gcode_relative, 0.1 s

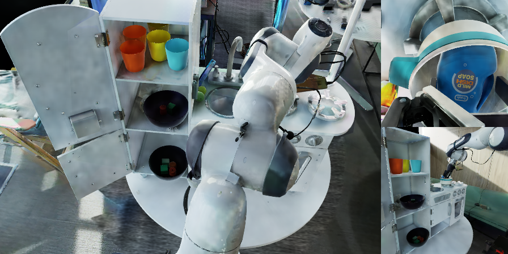R 740 -155 521, 33 12 -93, -36 93 0, 73. Camera -204 -18 1320, 65 12 -75, 19 -98 1

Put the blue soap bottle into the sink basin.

G91 G1 X0.0 Y0.0 Z0.0 A0.0 B0.0 C0.0 S83.0
